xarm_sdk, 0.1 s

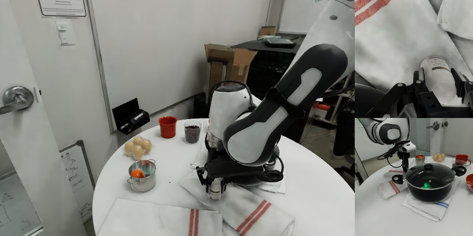R 639 55 42, 0 2 -100, 73 68 1, 36. Camera 459 503 542, 52 -72 -46, -81 -59 0
arm.set_servo_cartesian([638.9, 54.5, 41.7, 179.2, -0.7, 133.2])
arm.set_gripper_position(370)

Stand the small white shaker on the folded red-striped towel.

arm.set_servo_cartesian([639.0, 52.8, 41.9, 180.2, 0.0, 132.6])
arm.set_gripper_position(2)
